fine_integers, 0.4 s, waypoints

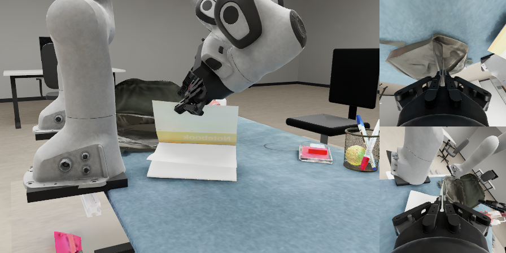R 213 -276 162, -42 74 -53, 46 67 58, 4. L 314 -10 164, -56 28 -78, -54 -84 8, 6. Camera -79 -1042 298, 37 90 -22, 93 -38 0
21269,-27638,16163,-3495,-22973,-10142,415,31404,-1038,16438,-27381,8529,9868,562

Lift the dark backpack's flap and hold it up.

21556,-22211,17406,-1231,-22873,-8998,5,33043,2370,17230,-28841,9525,10998,0
